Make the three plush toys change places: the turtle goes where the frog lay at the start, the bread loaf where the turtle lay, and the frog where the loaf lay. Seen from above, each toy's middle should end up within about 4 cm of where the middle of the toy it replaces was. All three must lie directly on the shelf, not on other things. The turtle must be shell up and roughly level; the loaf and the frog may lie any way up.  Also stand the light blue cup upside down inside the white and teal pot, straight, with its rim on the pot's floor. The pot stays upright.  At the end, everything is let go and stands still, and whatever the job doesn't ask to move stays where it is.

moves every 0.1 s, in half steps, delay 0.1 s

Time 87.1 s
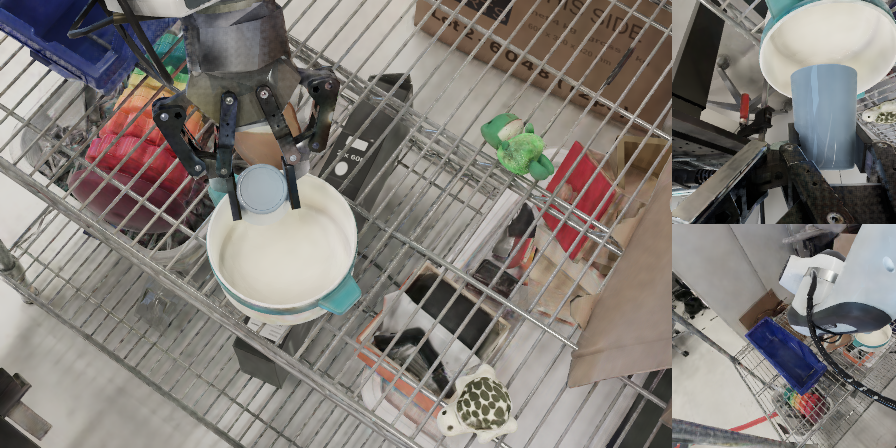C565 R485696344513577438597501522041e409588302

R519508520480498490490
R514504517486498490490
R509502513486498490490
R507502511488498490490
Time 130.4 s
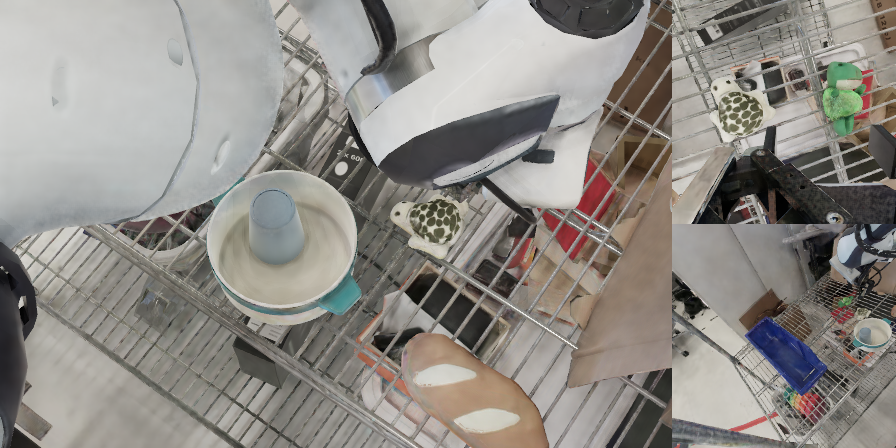C565 R534709364503598521578485561072e448590286

R520524531495506496500
R519522527495506496500
R518522524495506496500
R516522523494504498500
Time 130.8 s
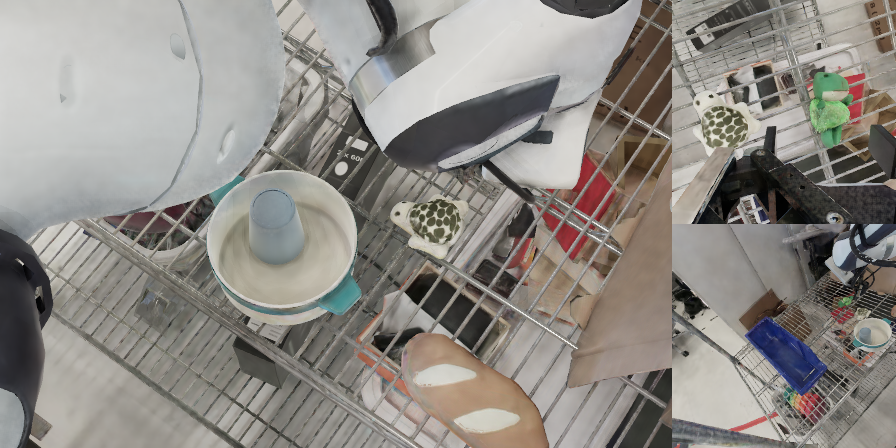C565 R535710368504598521579484559072e448593288

R515522521494504498500
R514520515494504498500
R516520509494504498500
R513518506494504498500
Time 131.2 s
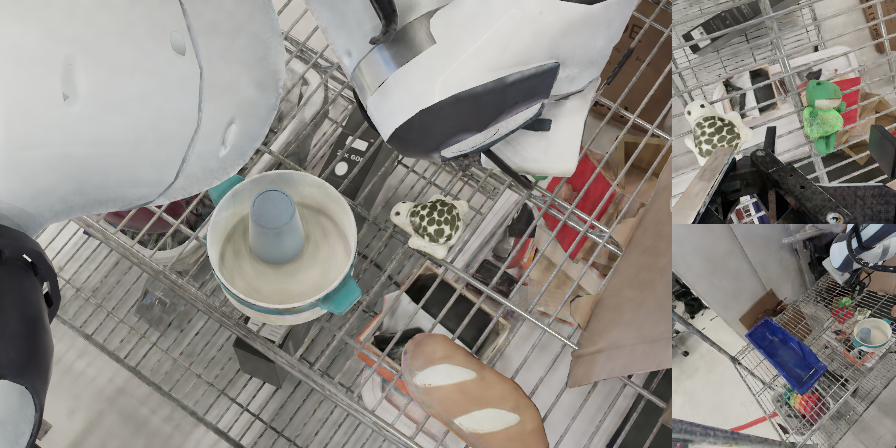C565 R535710370505598522579483558072e448595289

R513518504494502498500
R512518503494502498500
R512518503494502498500
R512516503
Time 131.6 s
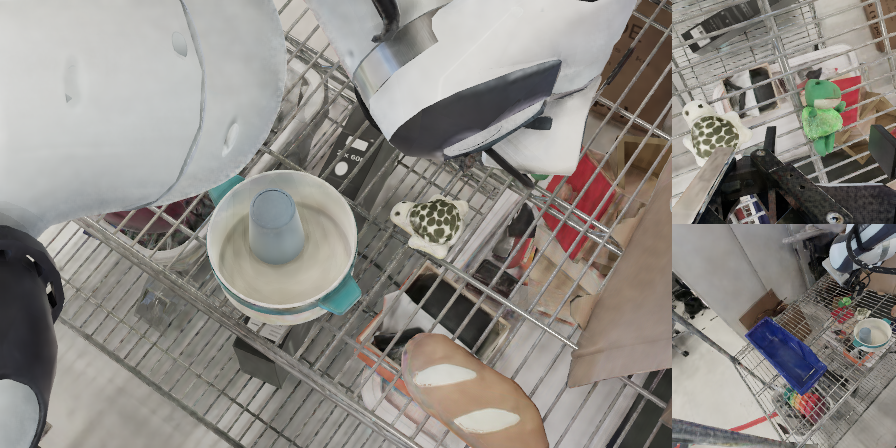C565 R536711370505598521580484558072e448596289

R511510505
R507502506
R505496506
R501494502
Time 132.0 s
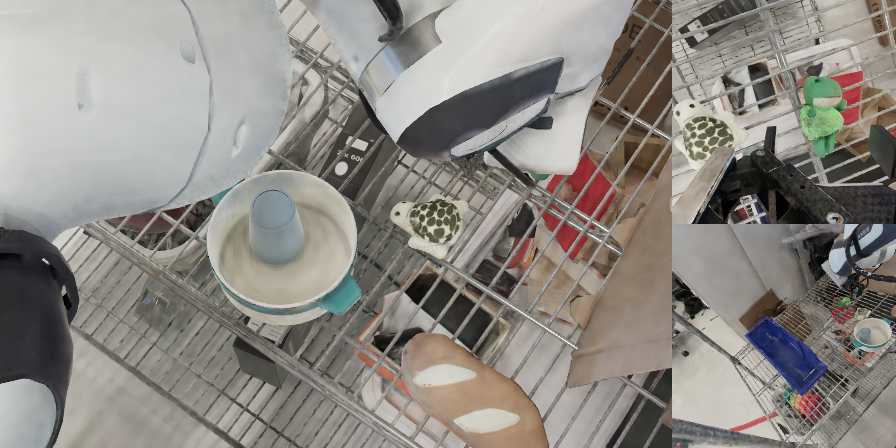C565 R537713371506598519580484558072e449599290

R500494500
R499496498
R497498497
R497500497
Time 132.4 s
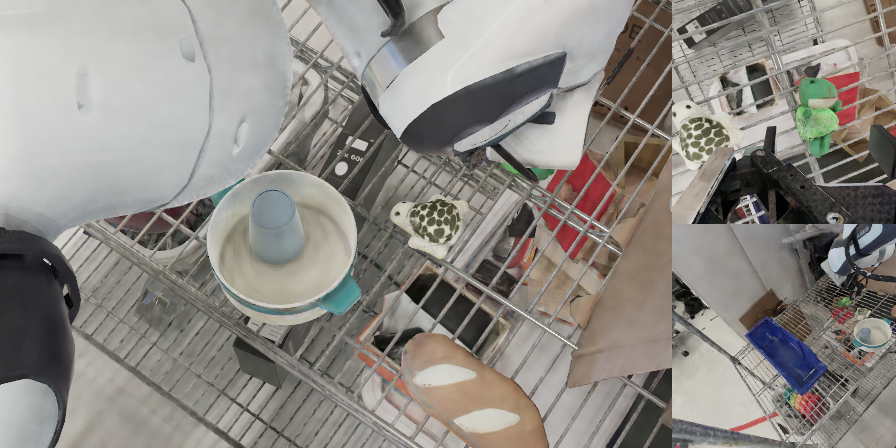C565 R537713371506598519580484558072e449600290

R497500497
R497500497
R497500497
R497500497
R497500497
R497500497
R497500497
R497498497
R496498499
R496496499
R498496501
R498496501
R503520511
R510540522502502501500
R510544522
R516556523500504500500
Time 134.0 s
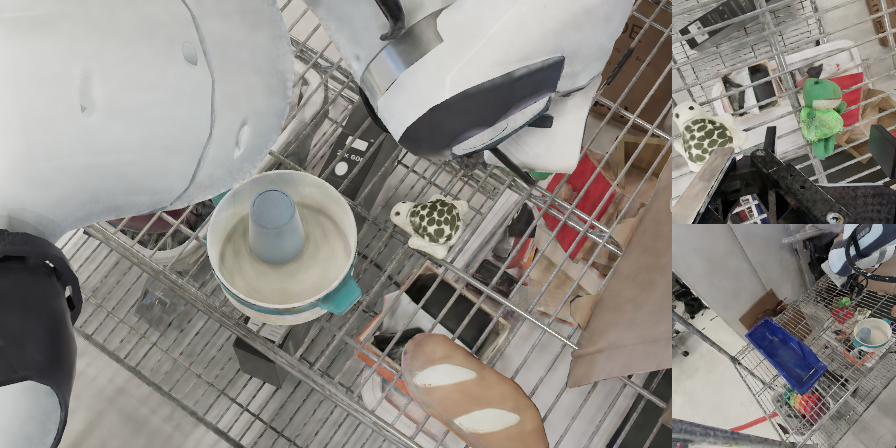C565 R537714371505598519580485558072e449601290

R520560525
R520552525501504498500
R519550527
R517544526502504499500
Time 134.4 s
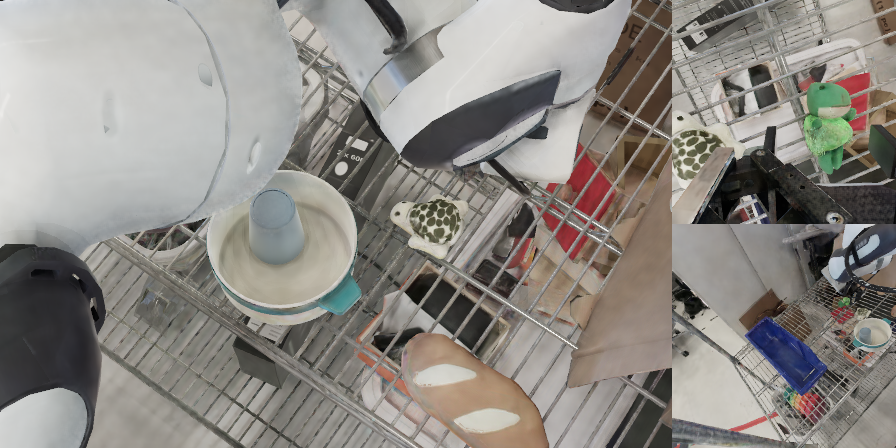C565 R537720372505598518581485557072e450606290

R516534523
R513532519
R512528516
R509524513
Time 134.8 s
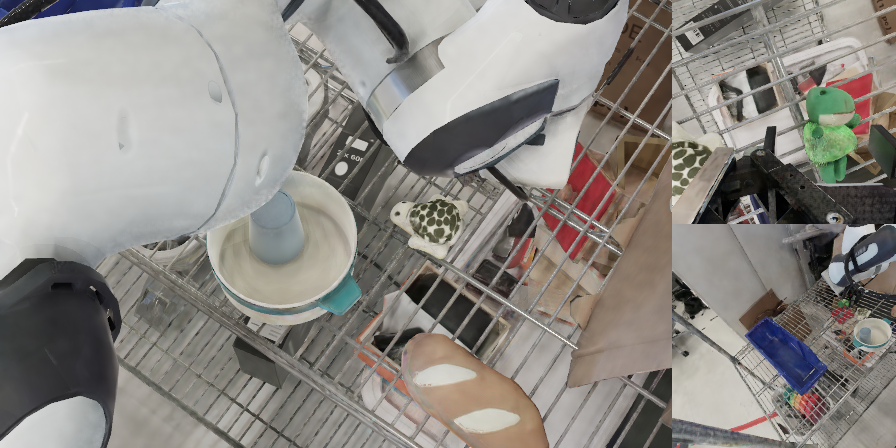C565 R538724373505598518581485556072e451610291

R505520512
R503512509
R502504507
R506504508503502497460
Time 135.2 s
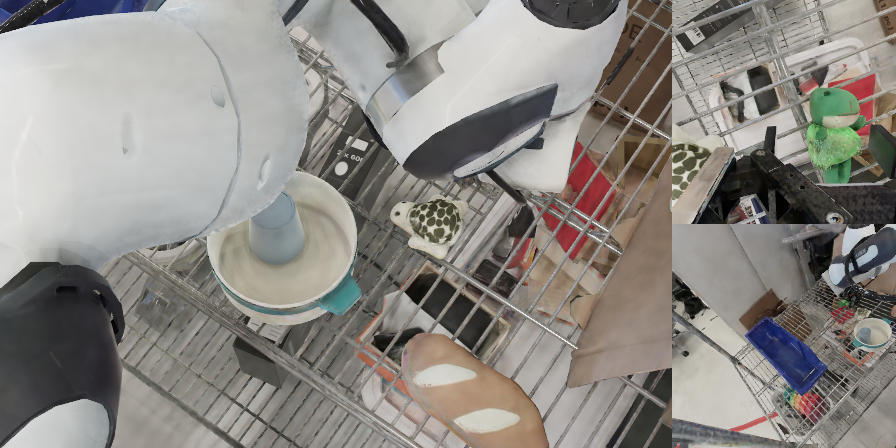C565 R537725373505598518581486556072e451611291

R507504511501502496460
R507504511501502496460
R507504511501502496460
R507504511501502496460
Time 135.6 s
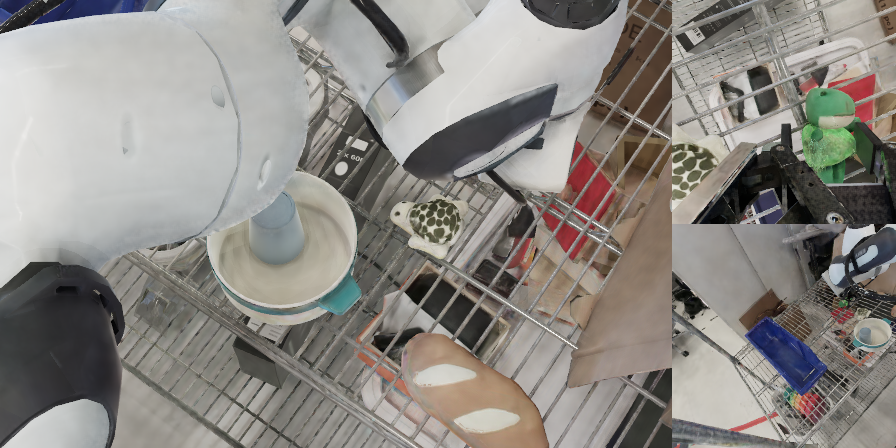C565 R537725373505598518581486556046e451611291

R507504511501502496460
R507504511501502496468
R507506511501500496468
R506506508501500498468
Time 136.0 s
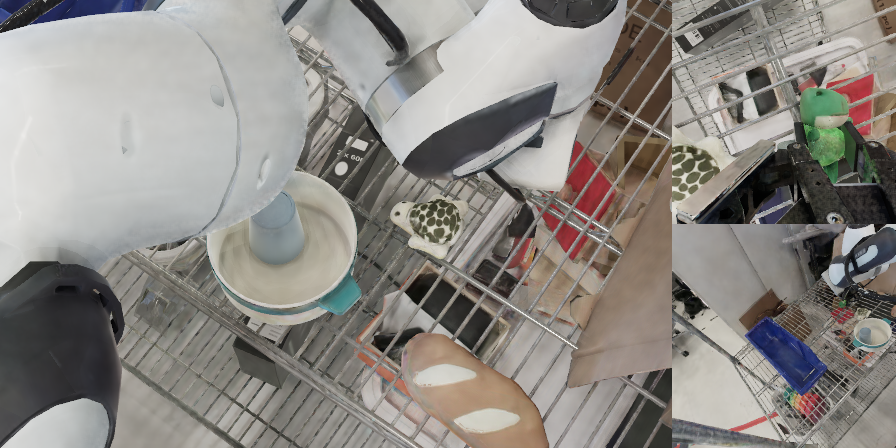C565 R537725373505598519582485555032e451611291

R505508504
R506508502
R504506499
R504504499
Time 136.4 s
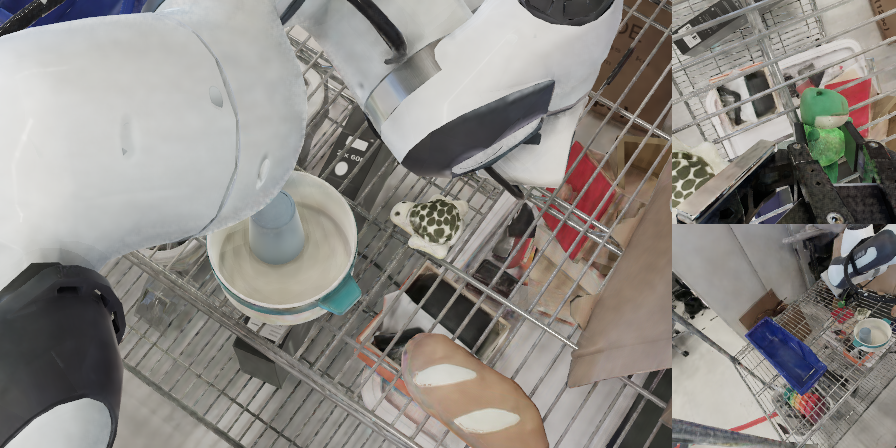C565 R538725374506598519582484555032e451612291

R503502497
hold
hold
hold
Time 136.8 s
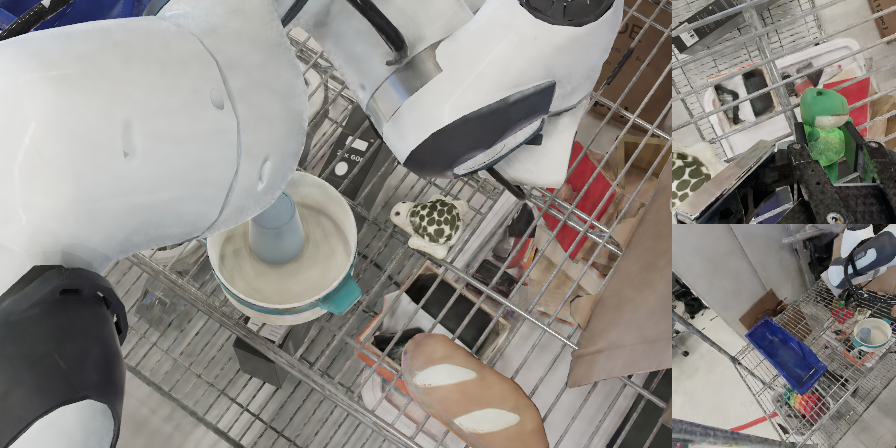C565 R538725374506598519582484555032e451612291

hold
R490470493
R480438490
R452430494
R420426495
R399436495
R383454495
